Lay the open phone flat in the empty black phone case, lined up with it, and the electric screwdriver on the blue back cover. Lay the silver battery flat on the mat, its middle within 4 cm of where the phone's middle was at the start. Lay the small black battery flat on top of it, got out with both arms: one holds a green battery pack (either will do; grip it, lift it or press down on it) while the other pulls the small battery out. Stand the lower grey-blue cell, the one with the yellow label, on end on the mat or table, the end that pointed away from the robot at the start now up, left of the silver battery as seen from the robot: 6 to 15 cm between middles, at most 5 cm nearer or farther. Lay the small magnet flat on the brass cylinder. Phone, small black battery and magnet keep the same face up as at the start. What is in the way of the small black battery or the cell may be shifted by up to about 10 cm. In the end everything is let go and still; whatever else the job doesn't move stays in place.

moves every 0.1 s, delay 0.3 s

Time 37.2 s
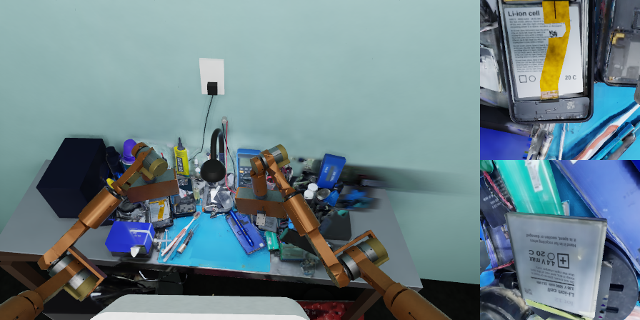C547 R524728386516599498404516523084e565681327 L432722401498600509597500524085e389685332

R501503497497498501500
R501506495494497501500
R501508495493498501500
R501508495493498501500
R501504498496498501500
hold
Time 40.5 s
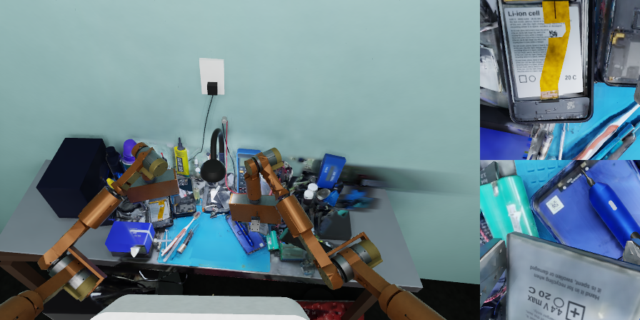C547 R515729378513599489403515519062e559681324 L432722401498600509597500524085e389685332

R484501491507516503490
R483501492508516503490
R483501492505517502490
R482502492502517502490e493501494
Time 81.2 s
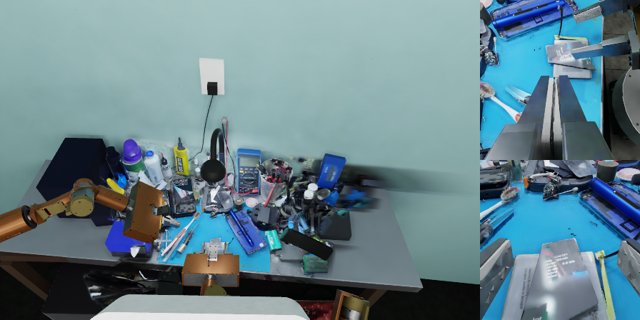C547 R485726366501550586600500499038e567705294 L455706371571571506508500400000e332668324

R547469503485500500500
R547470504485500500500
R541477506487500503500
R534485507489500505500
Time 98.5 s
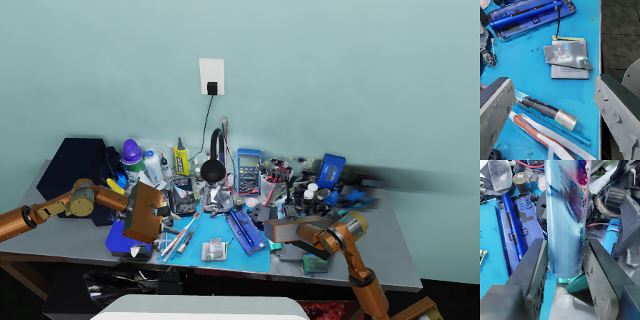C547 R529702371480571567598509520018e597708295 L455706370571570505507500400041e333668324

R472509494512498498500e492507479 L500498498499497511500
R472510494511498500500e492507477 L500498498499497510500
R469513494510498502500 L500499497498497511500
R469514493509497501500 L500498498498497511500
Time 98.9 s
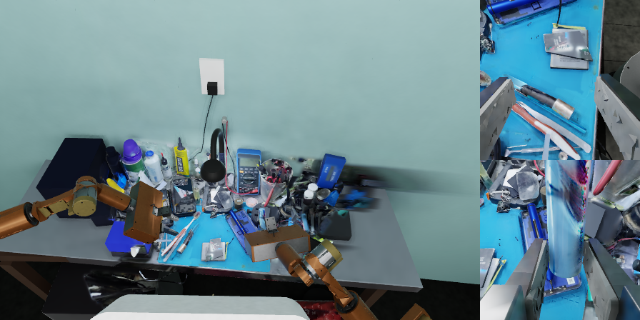C547 R517705369480559578597502524018e596711288 L454706370562578506511499401041e335665328

R470514494509497502500 L501498498498498510500
R470516495509498503500 L500498497498497511500
R471517494509498502500 L500498497498497511500
R470516494509497502500 L501499498499497511500e523496514
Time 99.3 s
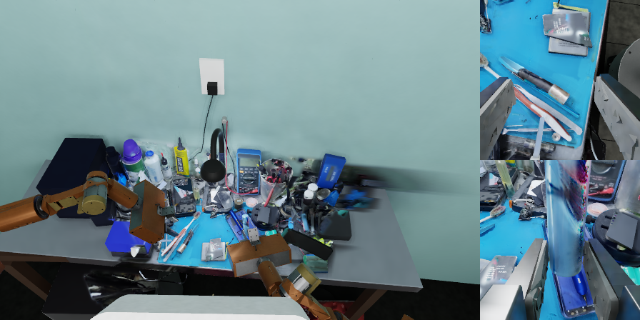C547 R506710367476548585596501526018e594713281 L453706369550586506515498401041e341662334

R469516494509497503500 L501499498498497511500e524497514
R470516494508497503500 L501499497498497510500
R470516494509497502500 L501498498498497510500
R469516495509497503500 L501499497498497511500
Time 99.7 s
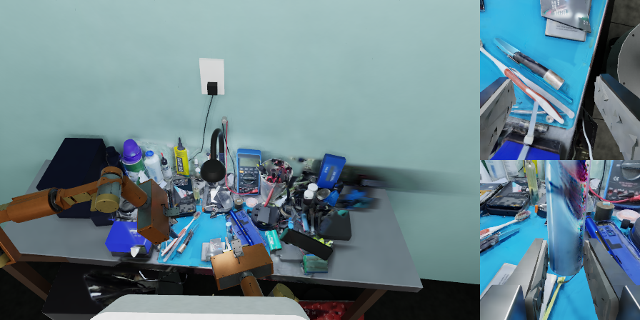C547 R491717366471533590595501530018e590714276 L453706367533594505521498402041e351658342

R469516495509497503500 L502499498498497511500
R469514497509498503500 L504500497498498510500
R470511499509498503500 L505501496499498508500
R473508500508498502500 L504502497499498506500
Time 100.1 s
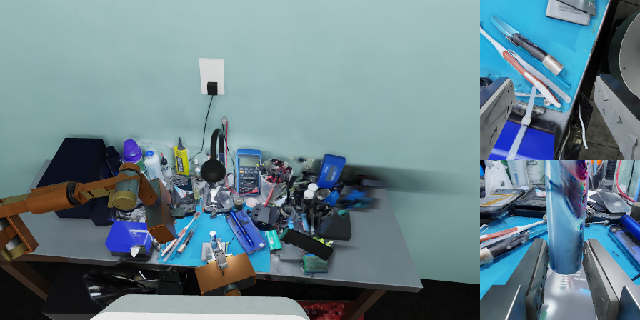C547 R481724364467522592594501533017e585714274 L453706366519598504526499403041e359656347

R483505500505499501500 L502501498499499504500
R486502501504500502500 L505503499
R486502503504500503500 L507505499
R487502503504500502500 L506505499
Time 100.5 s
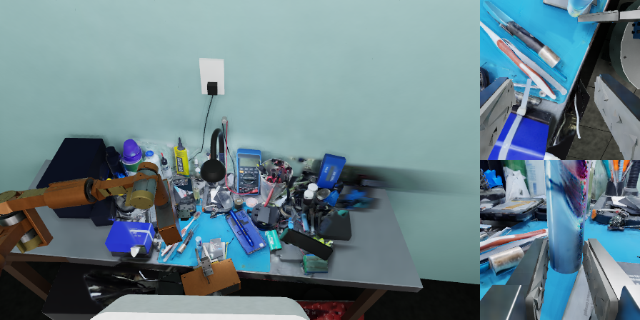C547 R469729363464510593593500536017e576713276 L455706365508600503529500404041e368653350

R489501502504500501500 L505504499
R491500502 L504503500
R493500502502500501500 L504502500
R495501501e491499495 L503502500
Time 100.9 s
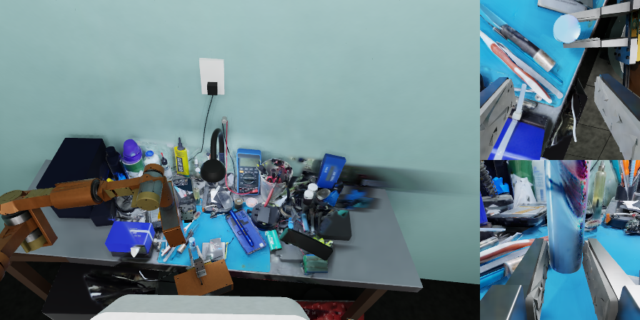C547 R464730364464504593593502536017e571711278 L457708364507600502528500404041e370654350

R495501501502500501500e492499494 L503502499
R495501501 L503502499
R495501501 L502502500
R496500501501500501500 L502502500
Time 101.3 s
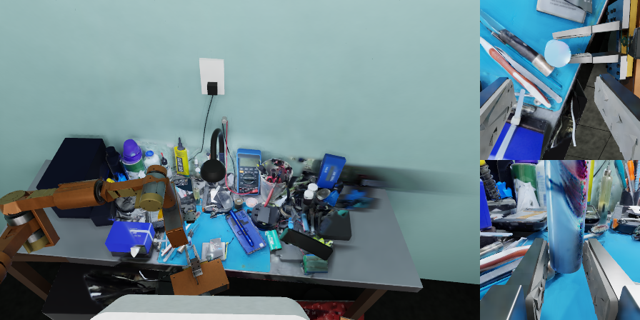C547 R461730366464500593593502536017e567710278 L458709364507600502528500404041e372654350

R497499500
hold
hold
hold
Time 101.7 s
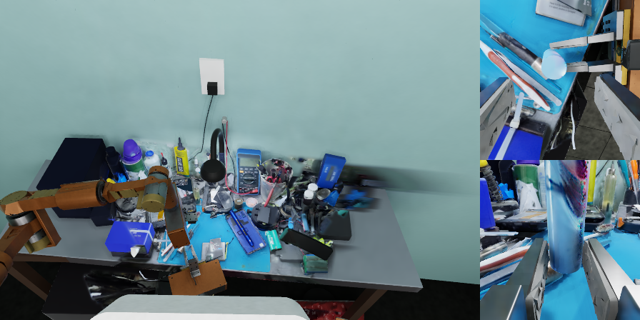C547 R460731366464499593593502536017e565710278 L459709364507600502528500404041e372654350

hold
L501508502
L503514503
L503514502
L502511501
L501509500
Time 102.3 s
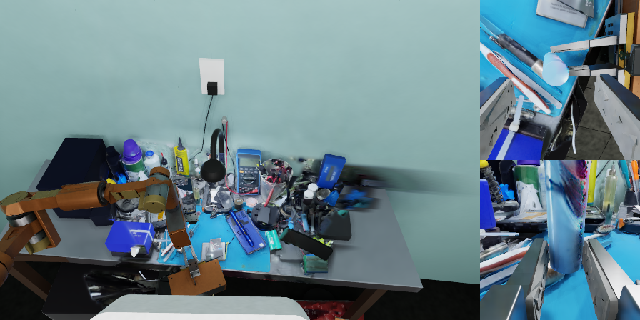C547 R460731365464499593593502536017e565710278 L460712365507600502529500404041e373655350

L500508500
L500507500
L500506500
L500505500
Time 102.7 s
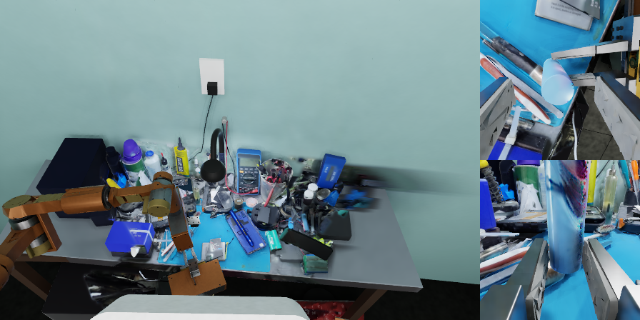C547 R460731365464499593593502536017e565710278 L460716365508600502529500404041e373657349

L500505500
L500505500
L500503500
hold
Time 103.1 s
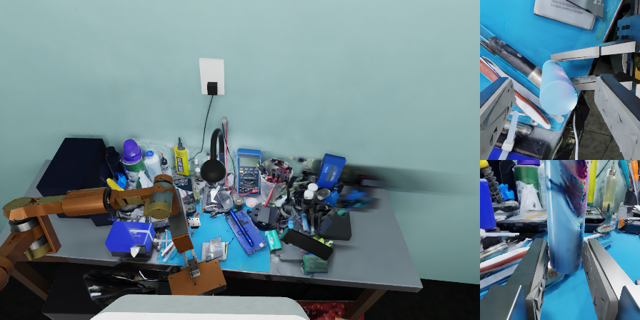C547 R460731365464499593593502536017e565710278 L460718365507600502529500404041e373658349

hold
hold
hold
L501500500500500500470
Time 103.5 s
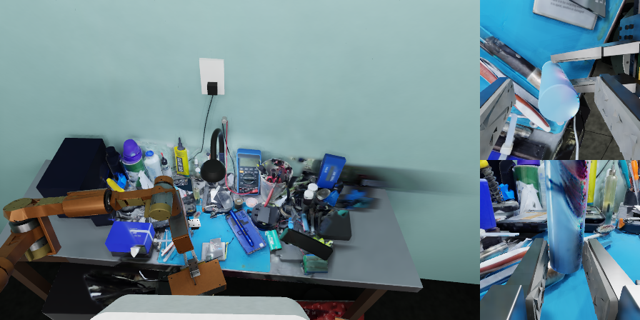C547 R460731365464499593593502536017e565710278 L460719365507600502529500404041e373659348

L500500499500500500470
L500500500500500500488
L500500500500500500492
L500500500500500500493
L500500500500500500493
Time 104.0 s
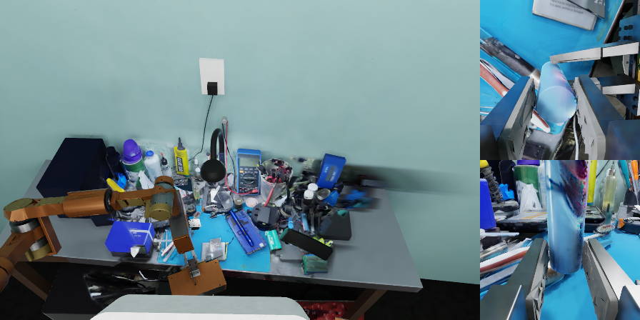C547 R460731365464499593593502536017e565710278 L460719365508600502529500404019e373659348

hold
hold
hold
hold
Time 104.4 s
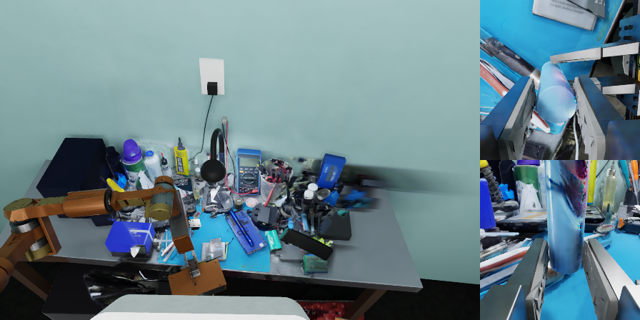C547 R460731365464499593593502536017e565710278 L460719365508600502529500404019e373659348

R501500500500500500523
R500500500500500500523
R500501500500500500509
hold
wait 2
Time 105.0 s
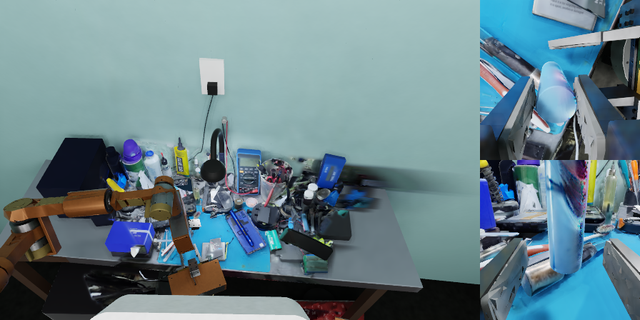C547 R460731365464499593593502536040e565710277 L460719365507600502529500404019e373659348

R503499492
R507498483
R510498480 L500506500
R512497480 L500512500
R515495481e516507478 L500514500
R514495484e516507478 L500512500
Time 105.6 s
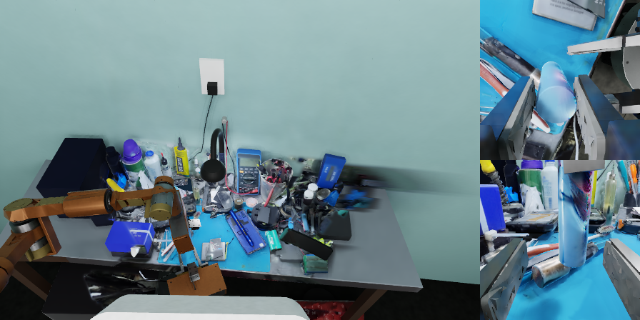C547 R461729360464498593593503536040e568711274 L460720365508600502529500404019e373659348

R511497488 L500509500
R509497491 L500506500
R508497492 L500503500
R507498493 L500502500
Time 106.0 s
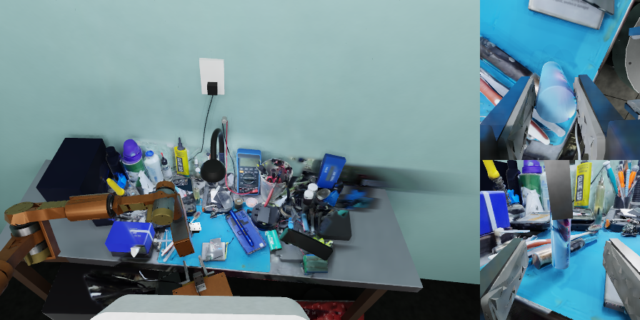C547 R466727353464498593593503536040e573714267 L460725365507600502529500404019e373661347

R506498494 L500502500
R505498495 L500502500
R504499496
R503499497 L500501500
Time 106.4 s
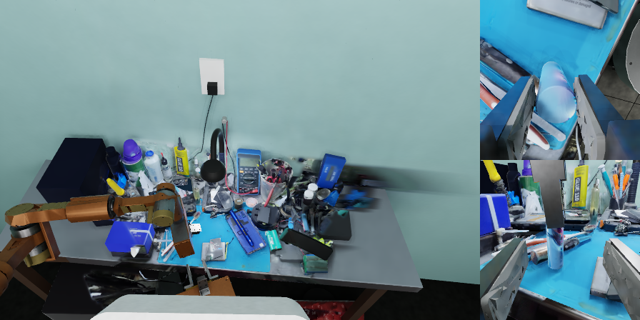C547 R468726350464498593593503536040e576714265 L460726365507600502529500404019e373662347

R502500498e501501492 L500502500
Re499500493 L500503500
L500504500
L500504499
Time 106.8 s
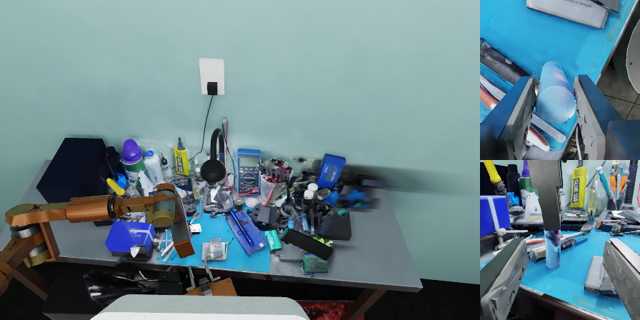C547 R470725349464498593593503536040e578715263 L460726365507600502529500404018e373662347

L500503499
L500502499
L500502499
L500502499
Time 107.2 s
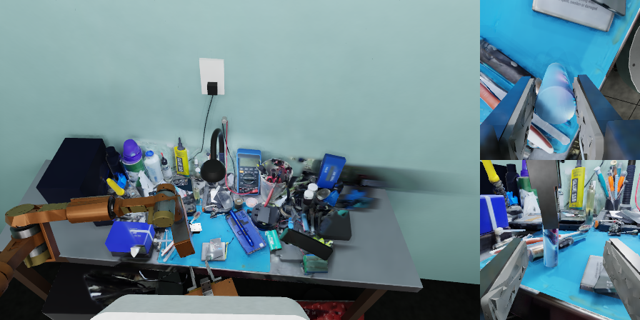C547 R471725349464498593593502536040e578715262 L461727366508600504529501404018e373662346

L500502499
L500502500
L500502499
L500502499
L500502499
L500502499
hold
hold
hold
L499502499500500500524
L499502499500500500524
L500501500500500501510
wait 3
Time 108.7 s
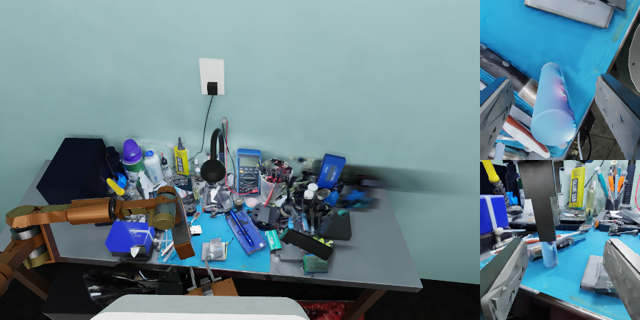C547 R471725349464498593593502536040e578715262 L460729365507600503529501404041e373663346

hold
hold
L500492500
L500483500
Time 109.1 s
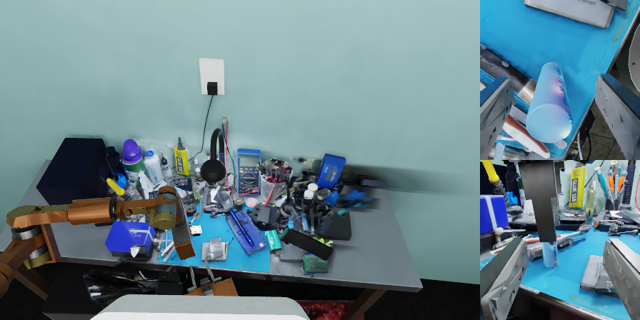C547 R471725349464498593593502536040e578715262 L460729365507600503529501404041e373663346

L499479501
L498479501
L495475500
L492470500
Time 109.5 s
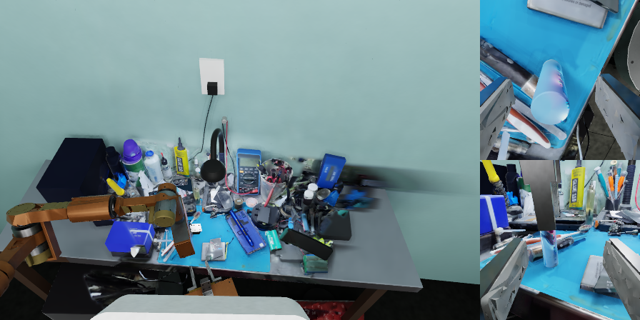C547 R471725349464498593593502536040e578715262 L460723365506600503528501404041e373660347

L494482501
L498495501
hold
hold
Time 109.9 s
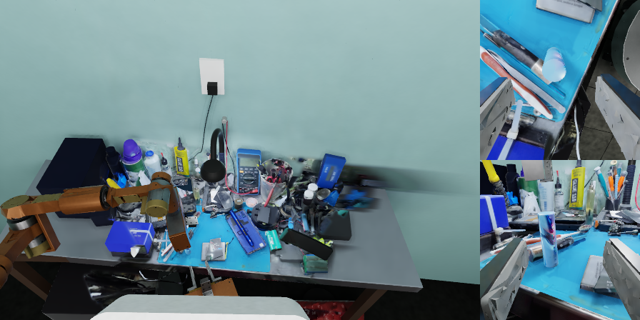C547 R471725349464498593593502536040e578715262 L458713366507600503528501404041e372657349

hold
hold
hold
hold
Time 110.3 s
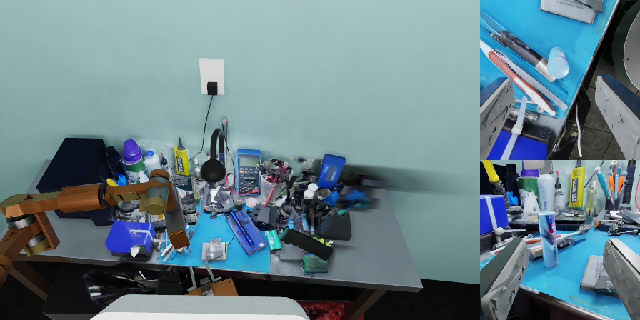C547 R471725349464498593593502536040e578715262 L458713366507600503529501404041e372656349

hold
hold
hold
hold
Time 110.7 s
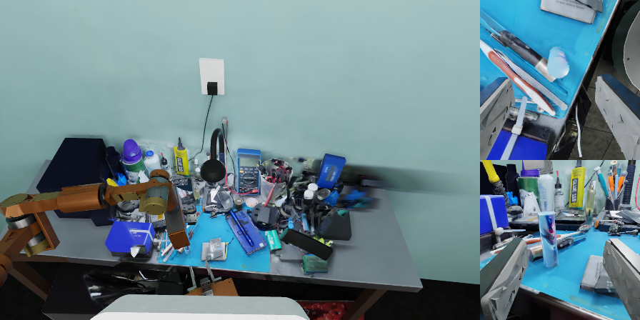C547 R471725349464498593593502536040e578715262 L458713366507600503529501404041e372656349

hold
hold
hold
hold
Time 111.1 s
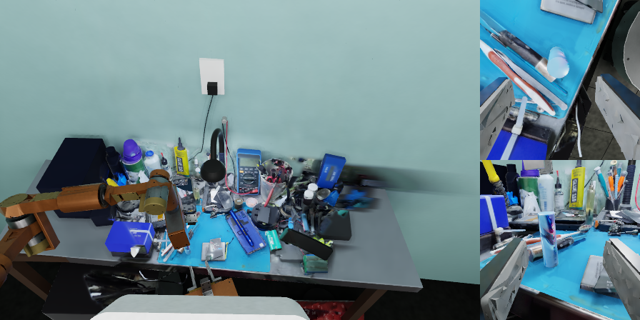C547 R471725349464498593593502536040e578715262 L458713366507600503529501404041e372656349

done
